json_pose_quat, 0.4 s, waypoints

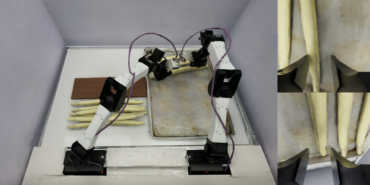R 548 -338 79, 22 16 -96, 96 13 24, 42. L 481 -118 51, 28 -65 -71, -96 -24 -17, 42. Camera -109 45 859, 50 -1 -87, -1 -100 1
{"right": {"position": [0.548, -0.338, 0.079], "rotation": [0.033, 0.646, 0.751, 0.133], "gripper": 0.042}, "left": {"position": [0.481, -0.118, 0.051], "rotation": [0.170, 0.708, -0.593, 0.343], "gripper": 0.042}}

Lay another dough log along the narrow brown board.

{"right": {"position": [0.528, -0.318, 0.110], "rotation": [0.020, 0.643, 0.752, 0.147], "gripper": 0.038}, "left": {"position": [0.482, -0.110, 0.110], "rotation": [0.166, 0.690, -0.587, 0.390], "gripper": 0.038}}
